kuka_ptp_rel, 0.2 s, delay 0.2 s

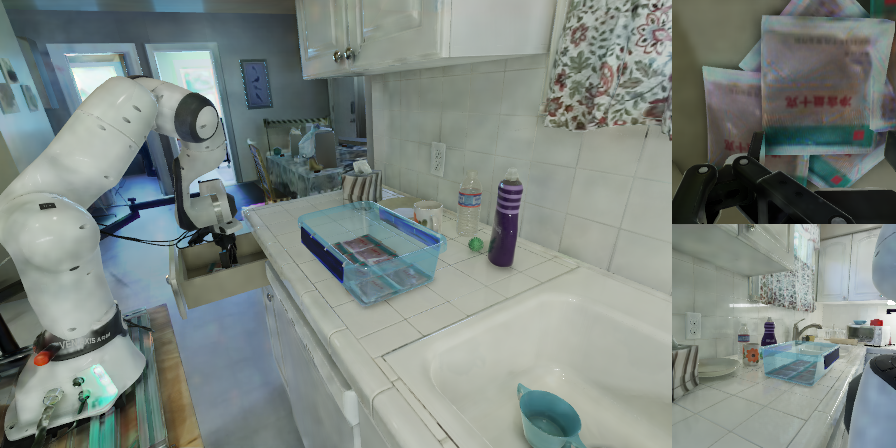R joints 22 47 25 -115 -47 151 110, 366 435 -161, 2 -4 -100, 44 90 -2, 88. Camera 156 -695 438, 47 79 -38, 84 -53 -7

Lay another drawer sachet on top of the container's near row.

PTP_REL {A1 0.36, A2 -0.13, A3 -0.37, A4 -0.15, A5 -0.41, A6 0.28, A7 0.40}
GRIP(56.4)
